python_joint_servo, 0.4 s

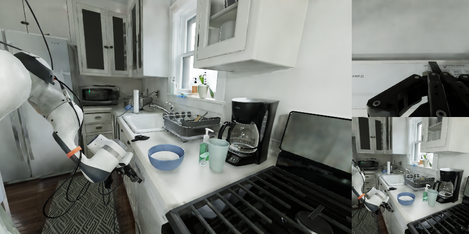R joints 68 81 -45 -120 -22 198 112, 548 108 -164, 51 -31 -80, 52 86 0, 0. Camera 16 -403 365, 85 47 -21, 49 -87 4
arm.servo_j([1.184, 1.417, -0.787, -2.090, -0.388, 3.464, 1.959])
arm.gripper.move(0.000)

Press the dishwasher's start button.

arm.servo_j([1.160, 1.422, -0.784, -2.063, -0.397, 3.456, 1.951])
